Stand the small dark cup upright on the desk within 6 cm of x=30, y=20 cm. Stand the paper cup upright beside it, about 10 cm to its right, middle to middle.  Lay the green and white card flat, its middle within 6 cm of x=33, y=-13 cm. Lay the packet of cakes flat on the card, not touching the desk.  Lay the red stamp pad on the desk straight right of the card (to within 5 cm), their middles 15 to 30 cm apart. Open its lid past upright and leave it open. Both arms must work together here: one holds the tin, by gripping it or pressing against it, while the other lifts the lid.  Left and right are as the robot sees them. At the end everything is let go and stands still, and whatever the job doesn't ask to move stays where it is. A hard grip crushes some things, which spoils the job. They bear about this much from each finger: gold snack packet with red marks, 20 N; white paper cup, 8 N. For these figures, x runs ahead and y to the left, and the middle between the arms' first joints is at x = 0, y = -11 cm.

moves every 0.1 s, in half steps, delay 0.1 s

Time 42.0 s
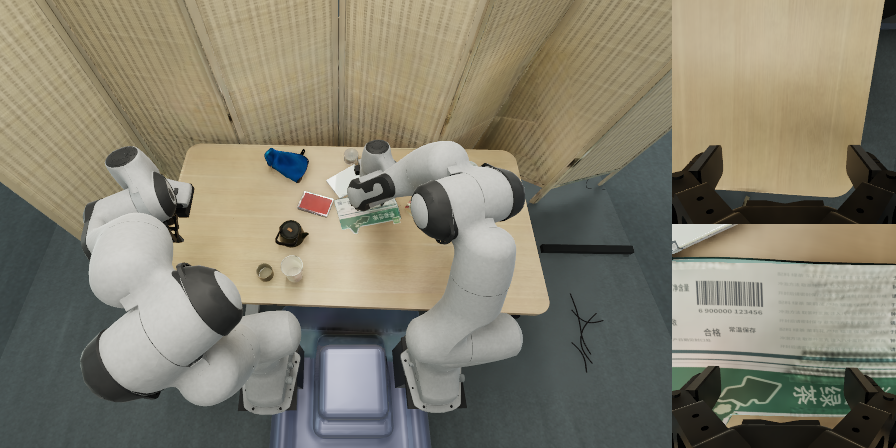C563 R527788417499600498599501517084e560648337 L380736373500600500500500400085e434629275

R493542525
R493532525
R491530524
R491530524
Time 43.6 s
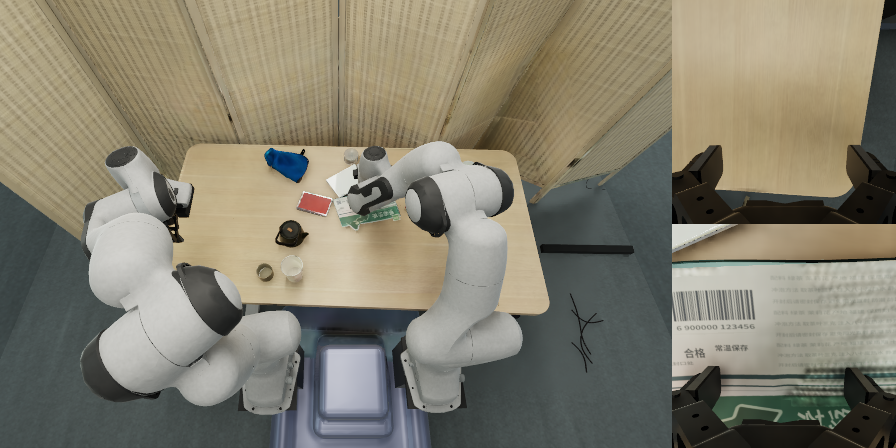C563 R527796420500600500599500517084e559654343 L380736373500600500500500400085e434629275

R499506497
R499506497
R501506485
R503506474
R505506463
R505506451
R507504439
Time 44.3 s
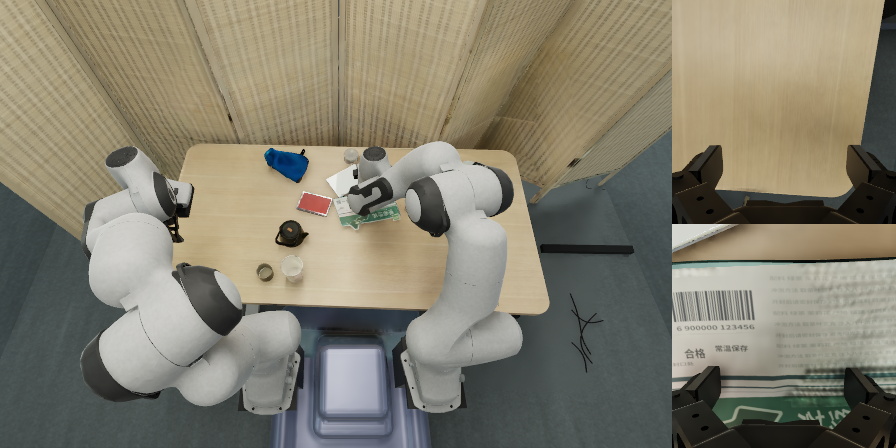C563 R527796421499600501599500516084e559653342 L380736373500600500500500400085e434629275

R510504427
R513504417
R515504412
R516504410494500498500
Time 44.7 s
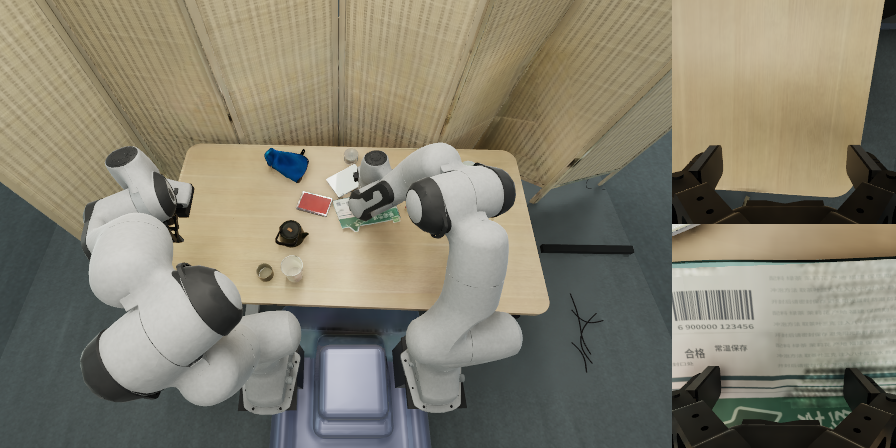C563 R526796417499600503599501517084e559652341 L380736373500600500500500400085e434629275

R517504408494500498500
R517502408494500498500
R517502408492500497500
R506502396492500497500
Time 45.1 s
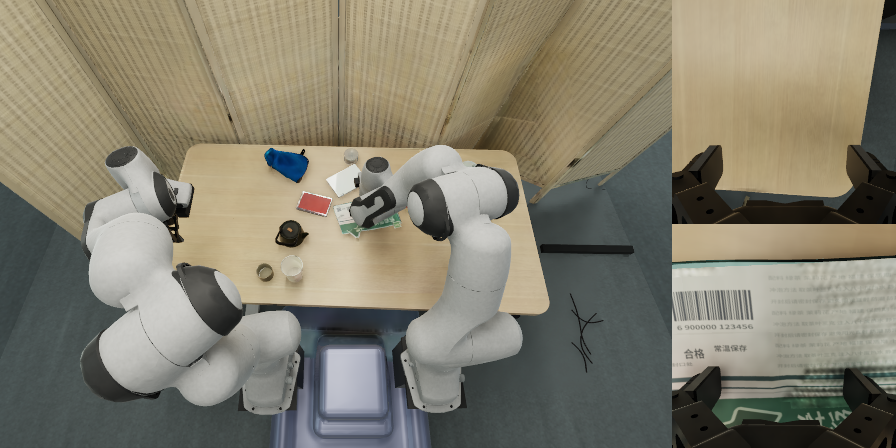C563 R527796411498600503599501517084e559649338 L380736373500600500500500400085e434629275

R493502385494500498500
R481502372494500498500
R474502363494500498500
R471500359494500498500
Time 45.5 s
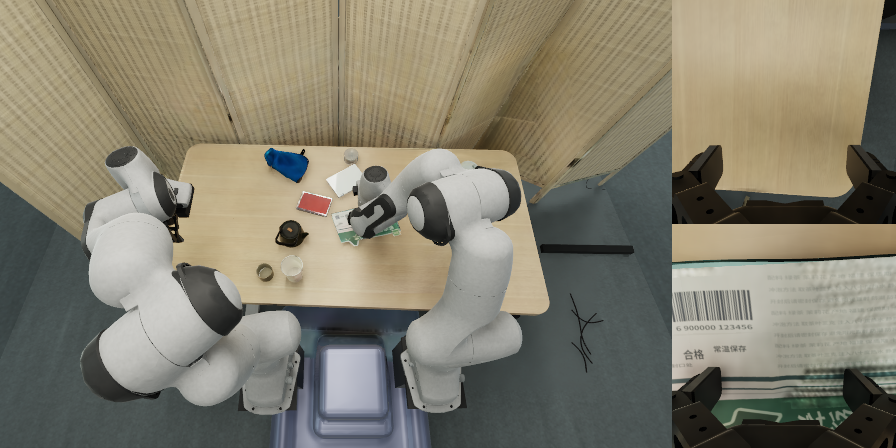C563 R523797400498600502599501516084e557647335 L380736373500600500500500400085e434629275

R472500362494500498500
R473498364494500498500
R477498366
R476498368
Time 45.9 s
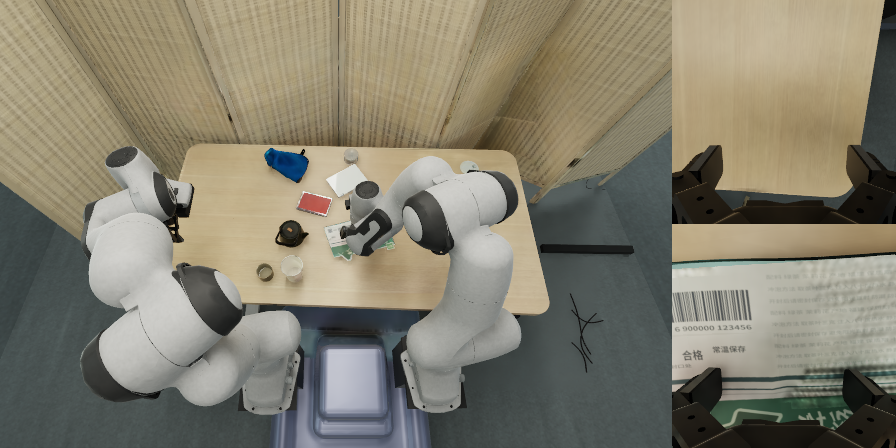C563 R517797388498600502599501517084e554644330 L380736373500600500500500400085e434629275

R478498368
R492498395
R505498423
R517498449
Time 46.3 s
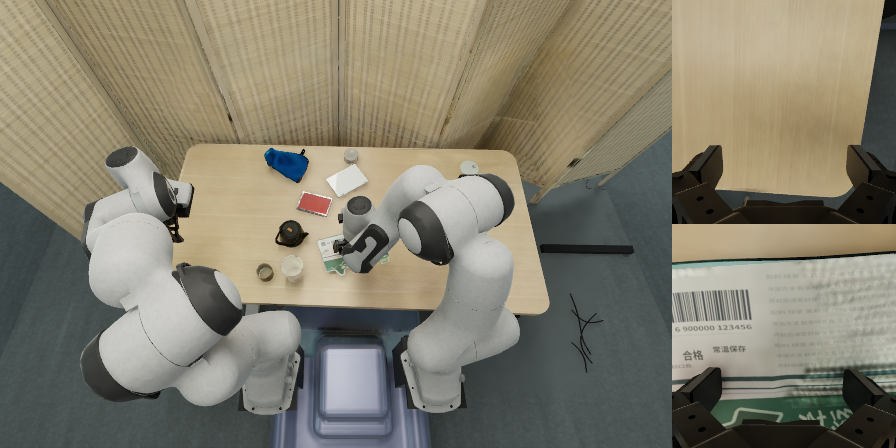C563 R510797375498600501599502517084e550641326 L380736373500600500500500400085e434629275

R523500461
R523500466
R523502466
R522502468
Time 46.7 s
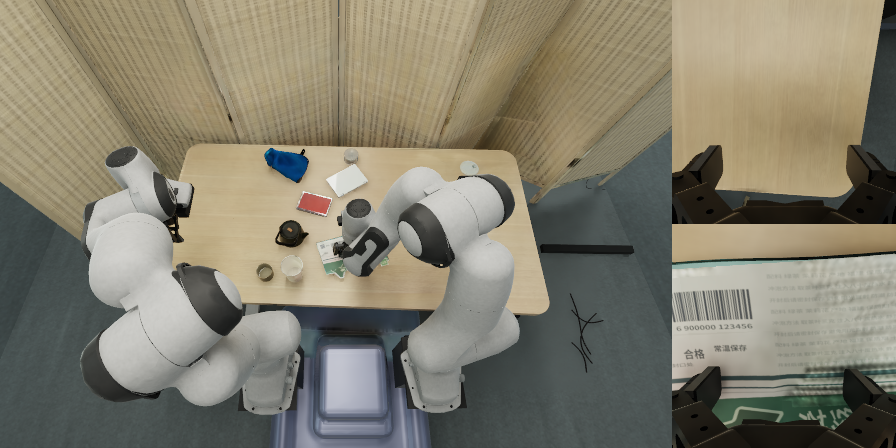C563 R511796374498600501599502517084e550641325 L380736373500600500500500400085e434629275

R519502471
R518502475
R518502475
R516502478
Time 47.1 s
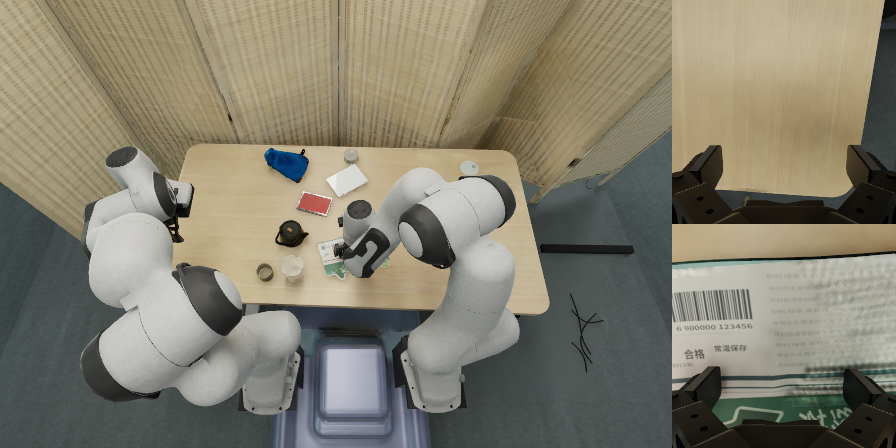C563 R511796372498600501599501517084e550640324 L380736373500600500500500400085e434629275

R515502482
R513502483
R512502485
R511502487
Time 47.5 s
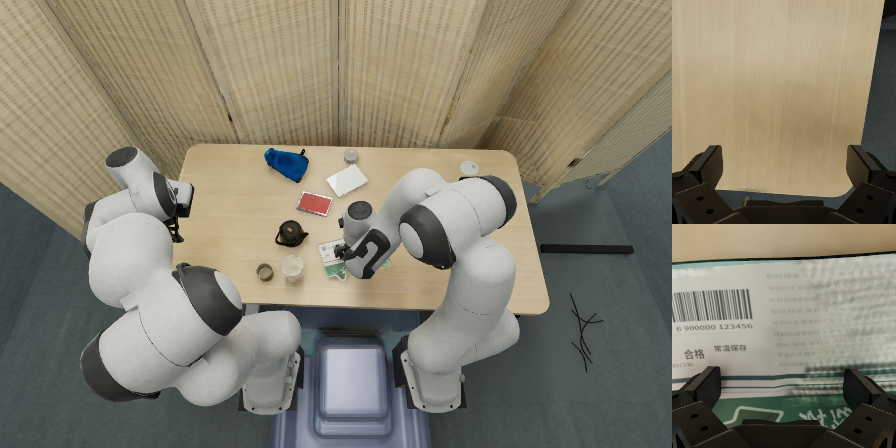C563 R512796371499600501599501517084e551640324 L380736373500600500500500400085e434629275

R510502489
R510502489
R510502489
R510502491
R503490497
R496476505
R498444506
R500412506
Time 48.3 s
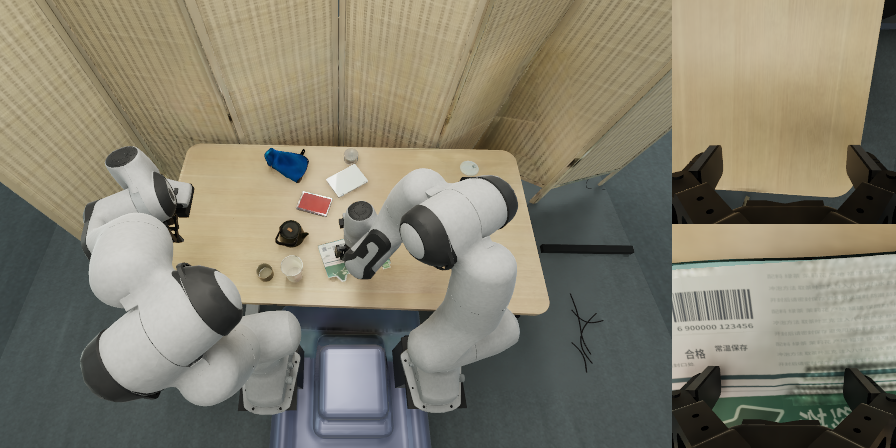C563 R512796371499600500599501516084e551639322 L380736373500600500500500400085e434629275

R525380520499492497500
R552358534501482498500
R597378555503474497500
R631408567503468497500
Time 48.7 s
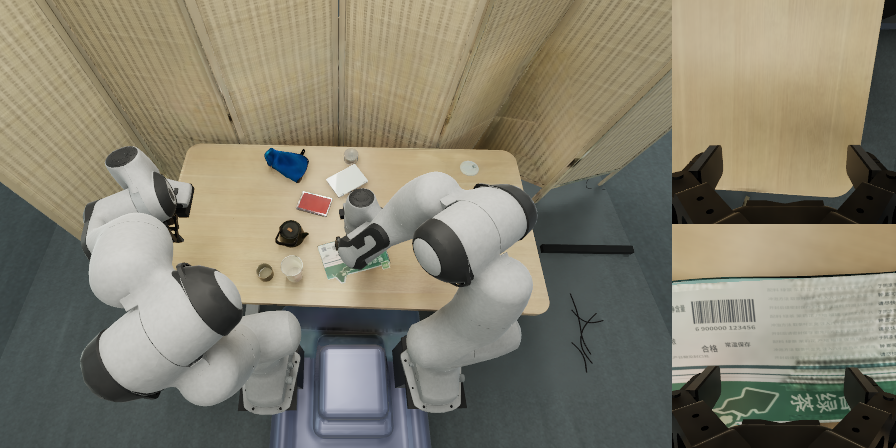C563 R516781376499600500598501520084e556634312 L380736373500600500500500400085e434629275

R650442572501466498500
R657466577498466499500
R654476580496466501500
R646476585495466502500
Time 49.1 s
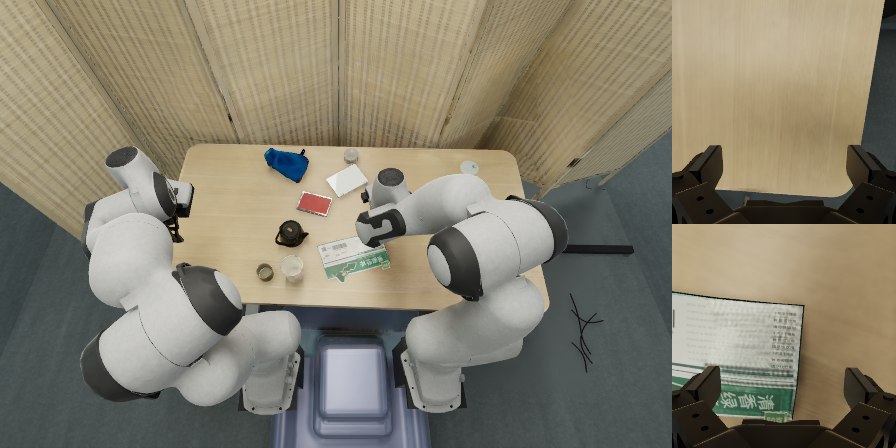C563 R540774387501600502594499534084e561631306 L380736373500600500500500400085e434629275

R638474593495464502500
R636476599497464503500
R633480602497464503500
R631482601495464502500
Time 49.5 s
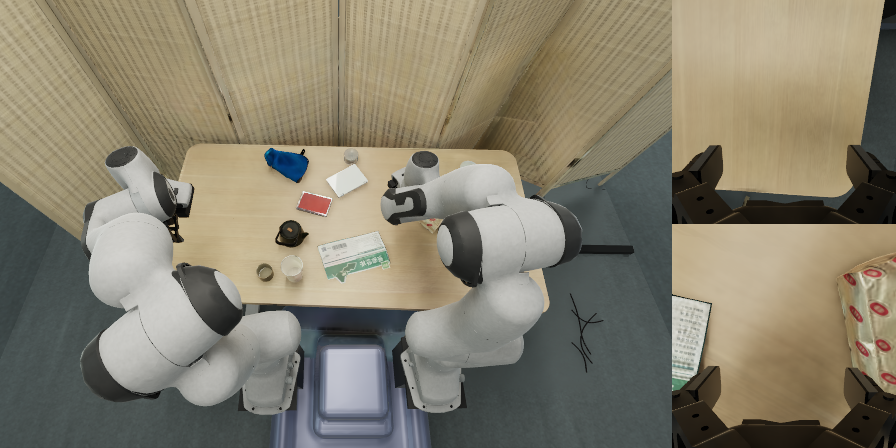C563 R563771399501600502588498548084e566632310 L380736373500600500500500400085e434629275

R612486590495464502500
R594488581495462502500
R553492558495470502500
R522492538497480503500
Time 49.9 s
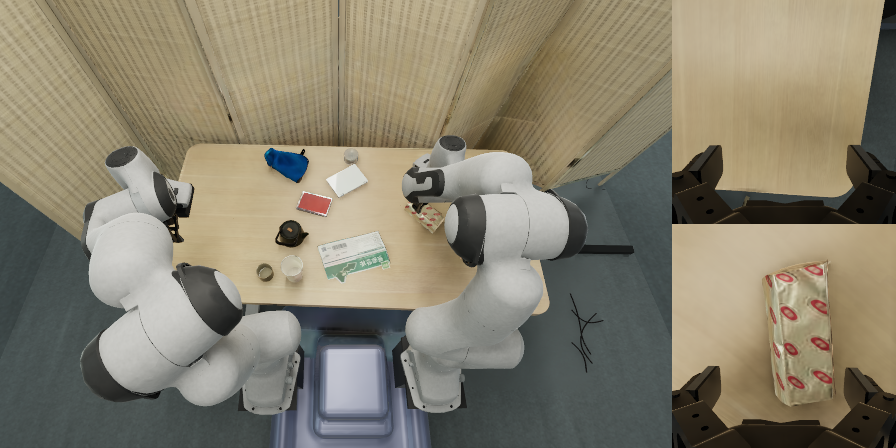C563 R578770408501600501581498559084e571634315 L380736373500600500500500400085e434629275

R502492524497486503500
R495490515497490503500
R495486513497492503500
R495486513497492501500
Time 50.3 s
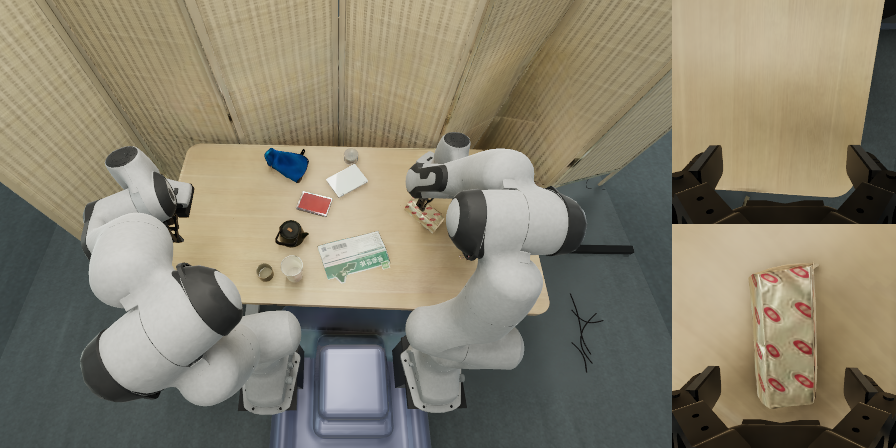C563 R580771410501600500578499563084e572636318 L380736373500600500500500400085e434629275

R495486513
R495492509
R496498505
hold
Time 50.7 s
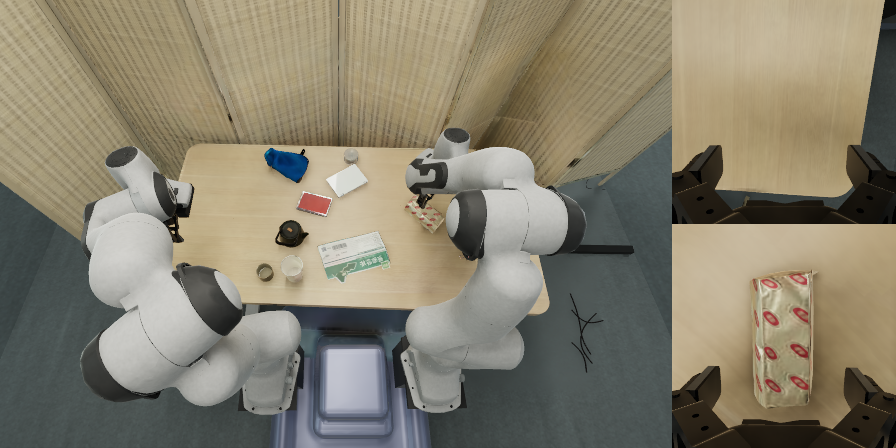C563 R580769412501600500576500565084e572636318 L380736373500600500500500400085e434629275

hold
hold
hold
R500528500
